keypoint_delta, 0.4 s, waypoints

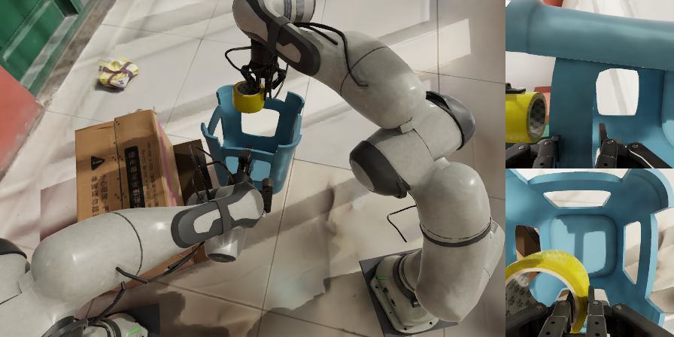R 2 735 580, -6 94 -34, 98 0 -19, 15. L -42 826 430, 17 31 93, -6 95 -30, 39. Camera 1166, -3 91 42, 100 4 0

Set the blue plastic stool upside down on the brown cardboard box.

R489643455516500496487499502 L499499500503462513498537489
